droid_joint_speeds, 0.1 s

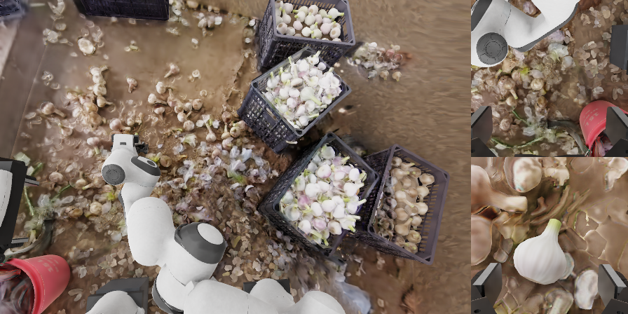R joints 61 81 -27 -65 -2 168 21, 622 273 53, 56 9 -82, -1 -99 -11, 71. L joints 1 -39 0 -128 1 87 46, 325 266 630, -3 2 -100, -100 0 3, 85. Camera 307 -27 1067, 24 -14 -96, -4 -99 14

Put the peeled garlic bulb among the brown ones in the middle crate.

[-0.02, 0.14, -0.07, 0.19, 0.01, -0.04, 0.08, 0.16, 0.00, 0.00, 0.00, 0.00, 0.00, 0.00, 0.00, 0.00]
